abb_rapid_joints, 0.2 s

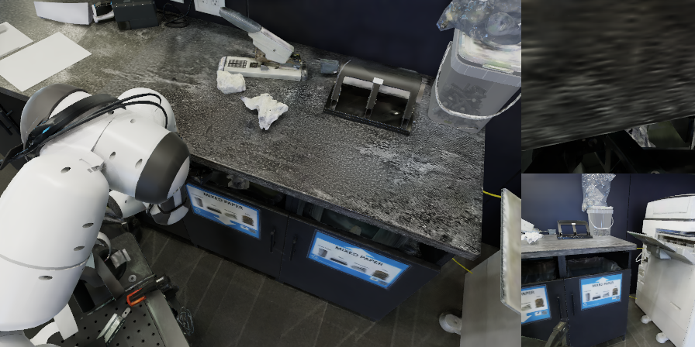R joints 22 52 25 -121 -153 114 -26, 488 442 -126, 87 31 -39, 35 -94 2, 58. Camera 271 -220 749, 32 49 -81, 84 -54 1
MoveAbsJ [22.4,52.0,25.2,-120.6,-153.0,114.0,-25.9], vmax, fine, tool0;
g_MoveTo 58.2;

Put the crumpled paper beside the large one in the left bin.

MoveAbsJ [23.2,51.7,24.4,-120.9,-154.3,112.9,-23.8], vmax, fine, tool0;
g_MoveTo 87.6;
